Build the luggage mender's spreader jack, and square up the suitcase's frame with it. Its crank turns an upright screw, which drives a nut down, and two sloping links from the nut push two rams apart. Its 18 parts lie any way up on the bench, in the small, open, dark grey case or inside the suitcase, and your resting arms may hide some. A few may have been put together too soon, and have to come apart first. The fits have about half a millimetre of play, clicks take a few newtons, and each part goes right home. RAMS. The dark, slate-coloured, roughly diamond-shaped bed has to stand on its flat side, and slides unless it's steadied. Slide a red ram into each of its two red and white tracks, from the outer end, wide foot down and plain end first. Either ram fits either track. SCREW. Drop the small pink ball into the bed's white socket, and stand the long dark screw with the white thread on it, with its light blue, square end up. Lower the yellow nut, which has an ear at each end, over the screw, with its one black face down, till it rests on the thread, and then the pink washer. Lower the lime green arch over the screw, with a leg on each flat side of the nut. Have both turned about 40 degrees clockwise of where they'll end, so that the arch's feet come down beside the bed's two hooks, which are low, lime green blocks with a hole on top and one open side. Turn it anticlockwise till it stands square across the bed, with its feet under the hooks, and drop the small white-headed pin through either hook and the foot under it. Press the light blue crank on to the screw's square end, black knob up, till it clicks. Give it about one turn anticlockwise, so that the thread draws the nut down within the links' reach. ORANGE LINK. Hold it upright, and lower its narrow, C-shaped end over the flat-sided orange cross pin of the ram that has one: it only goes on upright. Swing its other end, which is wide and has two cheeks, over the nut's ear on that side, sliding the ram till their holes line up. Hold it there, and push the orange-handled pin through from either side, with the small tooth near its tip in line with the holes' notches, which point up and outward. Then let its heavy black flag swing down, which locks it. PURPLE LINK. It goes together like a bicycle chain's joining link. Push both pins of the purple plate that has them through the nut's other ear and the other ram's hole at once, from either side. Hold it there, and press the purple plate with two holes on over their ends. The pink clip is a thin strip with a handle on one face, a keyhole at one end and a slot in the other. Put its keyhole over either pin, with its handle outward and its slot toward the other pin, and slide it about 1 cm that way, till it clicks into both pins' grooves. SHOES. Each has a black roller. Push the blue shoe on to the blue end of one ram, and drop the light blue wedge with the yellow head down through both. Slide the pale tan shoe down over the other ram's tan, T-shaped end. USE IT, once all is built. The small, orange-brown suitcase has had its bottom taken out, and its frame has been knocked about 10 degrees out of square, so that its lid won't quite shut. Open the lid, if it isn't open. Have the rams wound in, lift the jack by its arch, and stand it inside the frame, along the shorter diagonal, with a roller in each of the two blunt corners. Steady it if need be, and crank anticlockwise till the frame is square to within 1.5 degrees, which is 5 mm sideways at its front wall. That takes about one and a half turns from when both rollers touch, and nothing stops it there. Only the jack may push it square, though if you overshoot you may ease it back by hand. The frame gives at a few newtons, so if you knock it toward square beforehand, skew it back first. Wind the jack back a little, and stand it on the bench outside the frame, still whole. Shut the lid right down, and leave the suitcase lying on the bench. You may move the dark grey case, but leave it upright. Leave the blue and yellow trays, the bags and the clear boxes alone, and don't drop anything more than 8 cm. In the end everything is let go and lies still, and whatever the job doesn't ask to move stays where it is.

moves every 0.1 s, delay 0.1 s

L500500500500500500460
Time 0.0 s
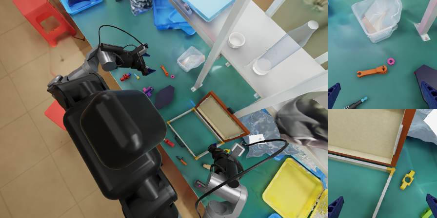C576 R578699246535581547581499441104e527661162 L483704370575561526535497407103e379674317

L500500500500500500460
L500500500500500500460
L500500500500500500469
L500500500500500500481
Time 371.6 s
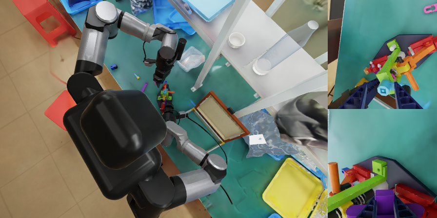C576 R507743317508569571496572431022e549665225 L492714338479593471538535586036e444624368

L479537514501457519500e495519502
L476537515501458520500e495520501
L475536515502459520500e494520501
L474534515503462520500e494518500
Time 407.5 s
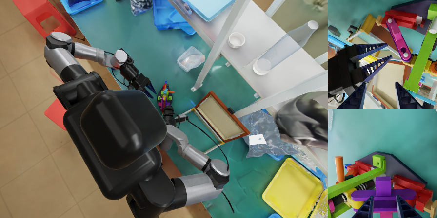C576 R506738312509570571496572431030e551664220 L485721325563556446540536584039e386646352

L490509514521515489500e497503496
L488511515522516490500e496503496
L486512517523518490500e497503496
L485513519524519490500e497503496
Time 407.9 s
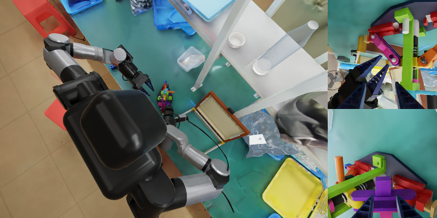C576 R506738312509570571496572431030e551664220 L480725330560563450564500577039e384647351

L483514522524519491500e496502496
L481514523524520492500e496502495
L478515526525522493500e496503495
L476515527525522494500e496502495
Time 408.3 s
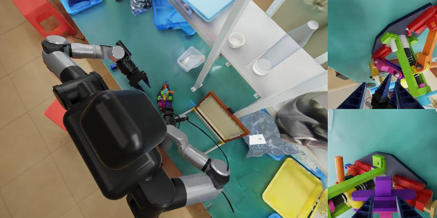C576 R506738312509570571496572431030e551664220 L472731340554573458582467547039e383647349

L475515529524522495500e495502495
L472515529523523496500e496502495
L470514531522523498500e495502494
L468513531521523499500e495502494
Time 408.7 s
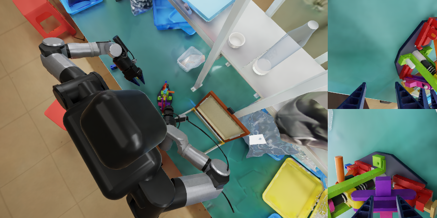C576 R506738312509570571496572431030e551664220 L460738352546583468588453503039e381648347

L467511532520523500500e495502494
L464511532519523502500e495501494
L463509531517522503500e495501494
L462507530516521504500e495501494
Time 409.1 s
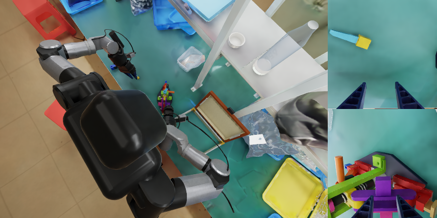C576 R506738312509570571496572431030e551664220 L446742365535591478582459459039e379649345

L461505529515521505500e495500494
L461503527513520506500e496500495
L461502525511519507500e496501495
L462501523509517507500e497501495
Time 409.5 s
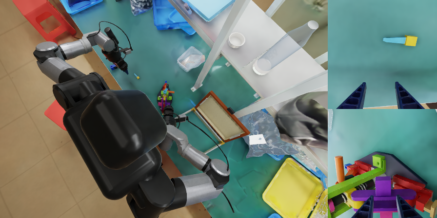C576 R506738312509570571496572431030e551664220 L429744377522597489567477429039e377649342

L464500521508516507500e497501496
L465498519507515507500e497500496
L468497516505513507500e497500496
L470497514504511507500e498501497
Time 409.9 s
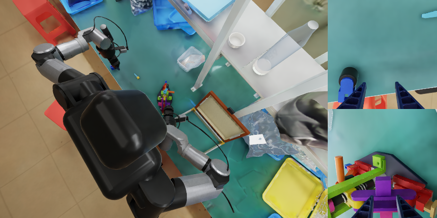C576 R506738312509570571496572431030e551664220 L415743385510599495550491414039e376649341

L474497512503510506500e498501497
L478497509503508505500e498500497
L482498507502506504500e498500497
L487499504501504503500e499500498
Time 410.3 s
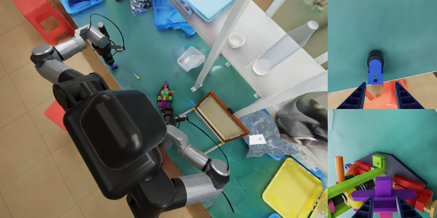C576 R506738312509570571496572431030e551664220 L406742389502600499539498408039e375649340

L492499503e499500499
L496499500e500500499
L498500499
hold
